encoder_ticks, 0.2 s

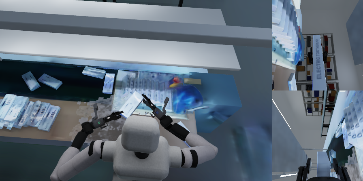R joints 24 46 -59 -107 134 -9 9, 472 9 225, 70 71 0, 0 0 -100, 51. L joints 37 47 -11 -114 -121 48 -19, 323 158 222, 50 -87 0, 0 0 100, 29. Camera -182 27 1341, 54 3 -84, 8 -100 2
2318,2572,1371,835,3577,1942,2149,51,2465,2583,1924,755,676,2592,1827,29

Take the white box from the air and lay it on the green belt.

2303,2599,1373,812,3579,1939,2159,52,2465,2583,1924,755,676,2592,1827,0
